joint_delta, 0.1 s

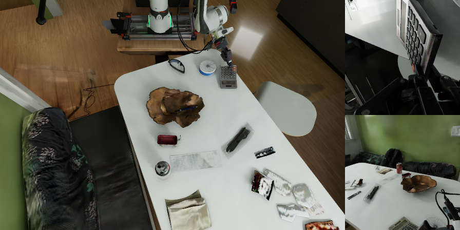R joints 42 28 15 -140 -149 130 94, 342 432 61, 71 43 -56, -62 1 -78, 16. Camera 1101 66 878, -45 1 -89, 1 100 0

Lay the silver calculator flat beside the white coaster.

R500539501513504501508484
